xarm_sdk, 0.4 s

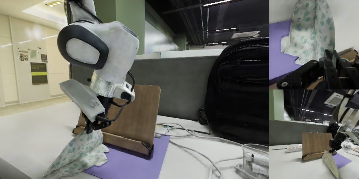R 402 10 114, 8 50 -86, 8 86 51, 9. Camera 77 -330 310, 88 45 -13, 45 -89 0
arm.set_servo_cartesian([402.5, 9.8, 113.8, 149.5, 1.5, 173.5])
arm.set_gripper_position(87)

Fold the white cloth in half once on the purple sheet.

arm.set_servo_cartesian([398.5, -48.0, 85.9, 138.2, 1.7, 172.2])
arm.set_gripper_position(0)
